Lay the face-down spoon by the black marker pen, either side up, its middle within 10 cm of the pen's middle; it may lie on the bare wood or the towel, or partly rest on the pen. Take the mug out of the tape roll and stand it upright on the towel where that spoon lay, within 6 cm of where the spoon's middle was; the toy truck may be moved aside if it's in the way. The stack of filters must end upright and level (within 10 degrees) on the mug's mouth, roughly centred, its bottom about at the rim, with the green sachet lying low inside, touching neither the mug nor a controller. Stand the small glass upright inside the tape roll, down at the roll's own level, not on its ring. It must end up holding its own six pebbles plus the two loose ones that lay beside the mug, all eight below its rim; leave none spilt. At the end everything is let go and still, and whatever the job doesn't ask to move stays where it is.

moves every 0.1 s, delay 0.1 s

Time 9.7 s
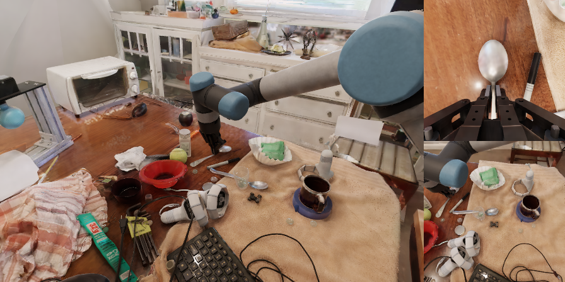C533 R504634433517597515564501423005

R503507498
R502507498
R502506499
R501504499
R501502499
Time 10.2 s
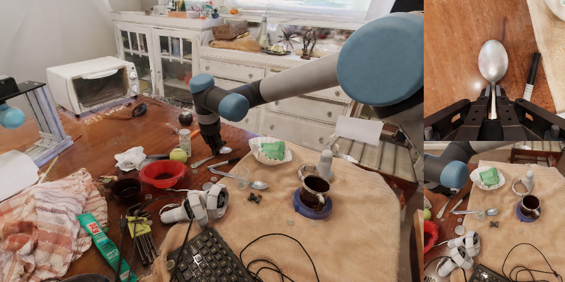C533 R505635433517597515564500423005

R500502500
hold
hold
hold
hold
R500499500500500500517
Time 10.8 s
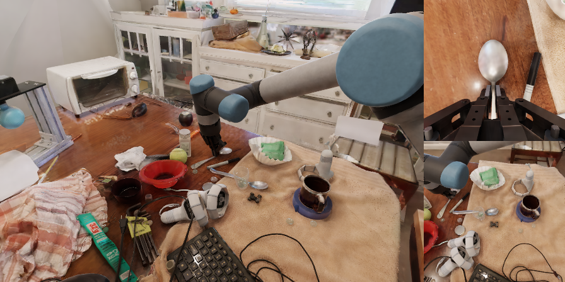C533 R505636432518597514564500423005

R500499500500500500517
R500499500500500500517
R500499500500500500508
hold
hold
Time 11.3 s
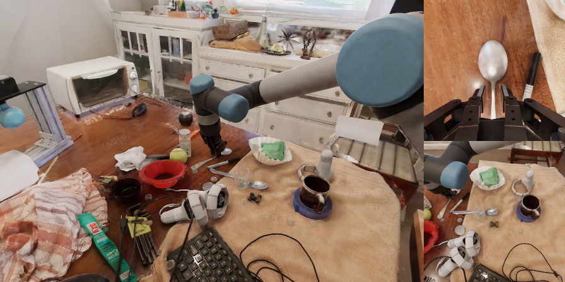C533 R505636432518597514564499423022

hold
R500490500
R500480500
R510472492
R521469484
R534472473499498502540
R540476469498495503540
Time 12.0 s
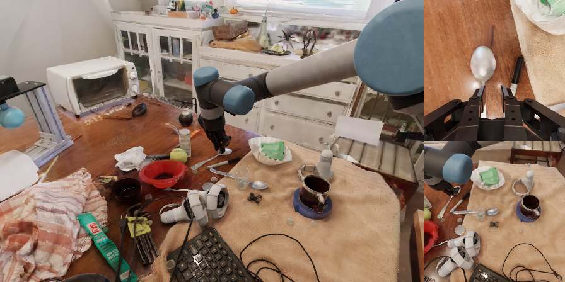C533 R510627428518597514565499424022

R549480462496491504540
R554481458496489504540
R557481455495489505540
R557482454495490504528
R557483455496491504517
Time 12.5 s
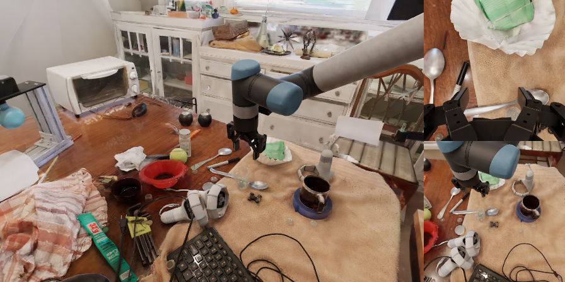C533 R532619409511599510575498434074

R557484454496491504505
R557485455496492504500
R557485454496492504500
R556486456496492504500
R554486457497492504500
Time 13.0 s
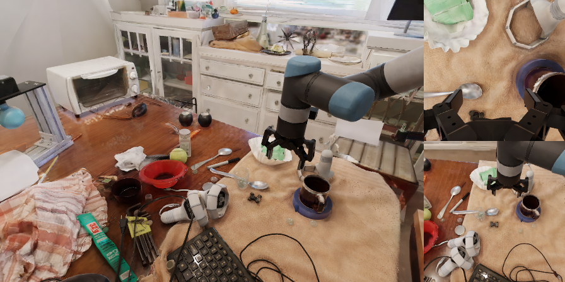C533 R560612385504600503584499446085

R544488465497493503500
R536490471498494502500
R522494482498496501500
R514497488
R505499495
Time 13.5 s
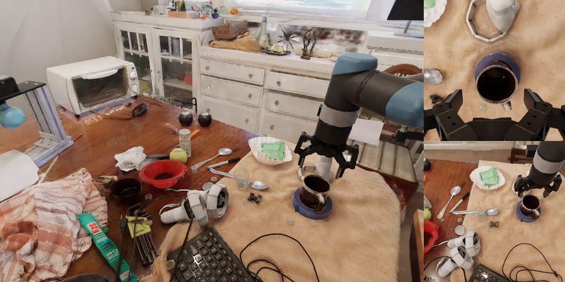C533 R575608374501600500588499453085

R502499497
hold
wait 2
R500509499
R500517499
R500529499
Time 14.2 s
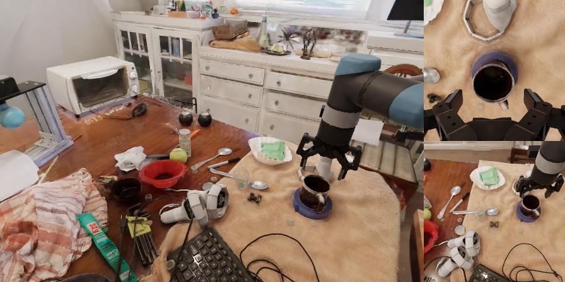C533 R575610373501600500588500453085

R500534499
R500533499
R500527499
R500516499
R500510499
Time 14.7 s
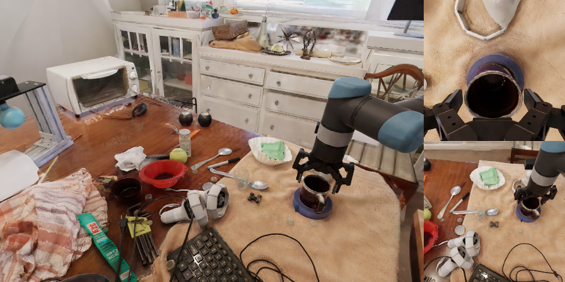C533 R575622373500600501588500453085

R500504499499500500460
R500503499499500500460
R500502499500500500460
R500502500500500500460
R500502500500500500460
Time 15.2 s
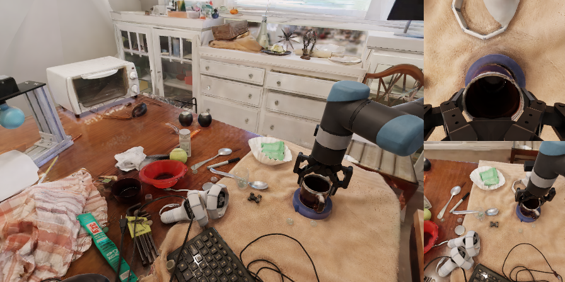C533 R575623373500600500588500453072

R500501499500500500460
hold
hold
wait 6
R500493499
R500484499
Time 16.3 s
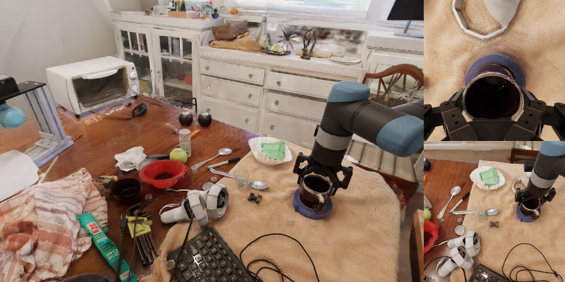C533 R575623373500600500588500453072

R496473499
R492467498
R479473493500504501490
R469482489500508501490
R452493483500516500490
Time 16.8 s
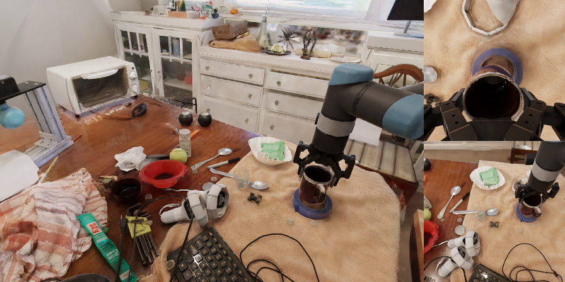C533 R571613371500600500587500451071

R444496480501522500490
R436501477501526500490
R435503476501526500490
R438507478500523500490
R444509479500521500490
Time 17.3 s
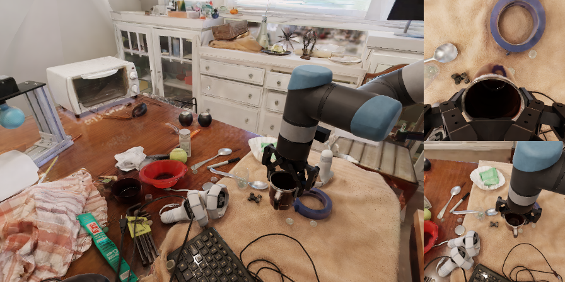C533 R545613362500600500565500424071

R460517486500512500490
R473522490501505500490
R488521497
R494515499
R499511500
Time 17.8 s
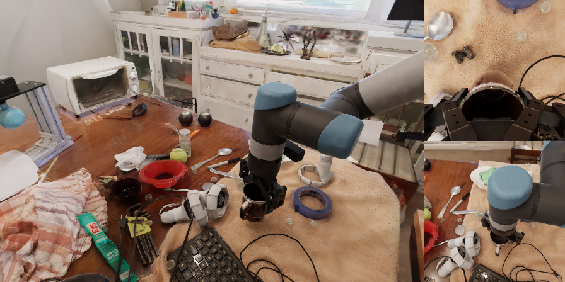C533 R530621357500600500553500415069

R500510500
R500506500
R500503500
hold
hold
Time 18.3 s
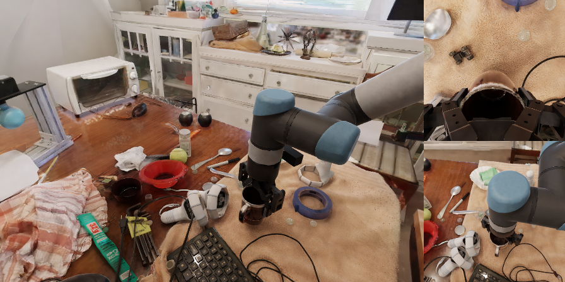C533 R530623357500600500553500415069

hold
R500500500500500500516
R500500500500500500516
R500500500500500500516
R500500500500500500513
hold
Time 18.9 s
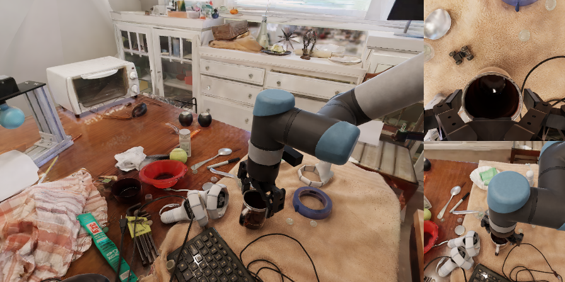C533 R530623357500600500553500415085

hold
hold
R500492500
R500484500
R499471505
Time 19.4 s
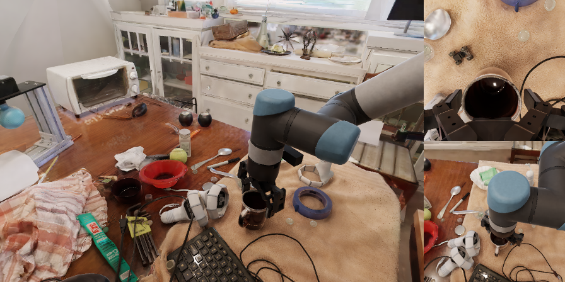C533 R531622357501600500553500415085

R497464510
R493470529500493501489
R490481545500486501489
R487493560500481501489
R486497563500481500500
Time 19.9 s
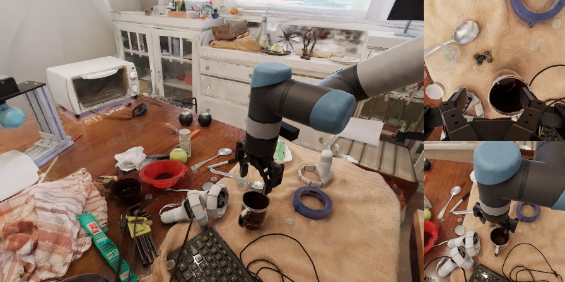C533 R528612371500600500564500424074

R488501556500484500500
R490501548500486500500
R494501532500491500500
R495500524500494500500
R498500511
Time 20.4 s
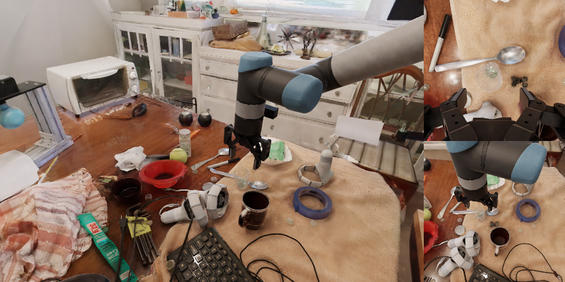C533 R524612389500600500578500437074

R499499506
R500499502
R500499502
R500499502
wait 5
R499508499503500497500
R499516498506500495500
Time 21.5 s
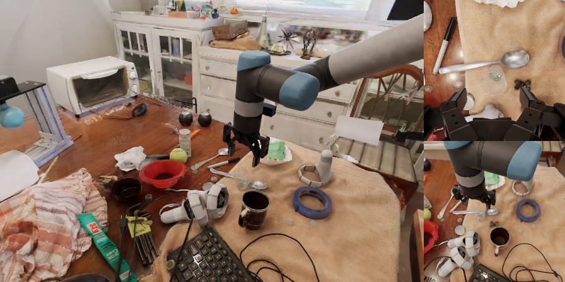C533 R524612391501600500579500438074

R499527498508500493500
R499532498507500493500
R500531499504500495500
R501525499
R502516499
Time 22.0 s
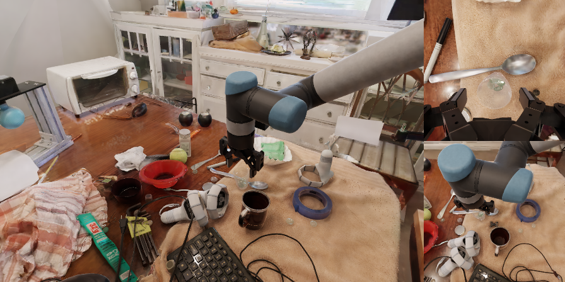C533 R524624392510599509578498438074

R502510499
R501505499500500500460
R501503499500500500460
R501502498500500500460
R501502498500500500460
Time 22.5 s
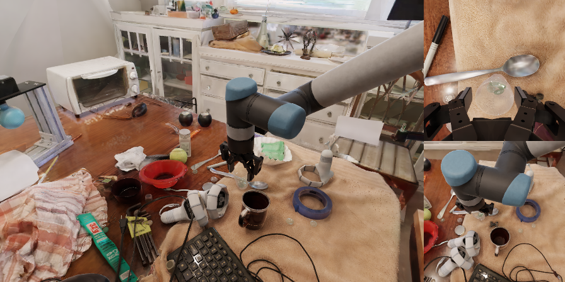C533 R524626392509599509578498438054

R501501498500500500460
R501500499500500500460
R501500499499500499460
hold
hold
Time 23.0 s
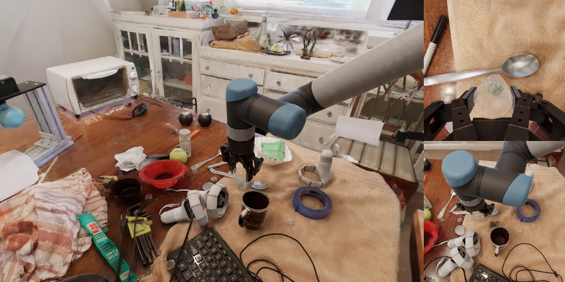C533 R524627391510599509578498438047

hold
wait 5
R499492500
R499484500
R501471500
R502463500
